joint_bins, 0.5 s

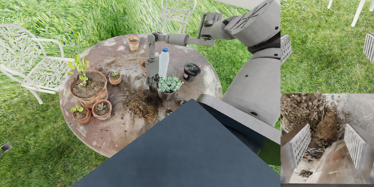R joints -60 55 58 -61 74 90 -1, 445 -454 40, -33 11 -94, 20 -96 -18, 42. L joints 75 104 -95 -78 10 43 -19, 601 450 40, 73 2 -68, 2 -100 -1, 81. Torso joints 154. Base. Head -36 54. Camera 47 -36 777, 45 -35 -82, -59 -81 1

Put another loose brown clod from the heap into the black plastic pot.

127 130 128 131 128 126 126 141 128 128 128 128 128 128 128 255 128 128 128 128 128 128
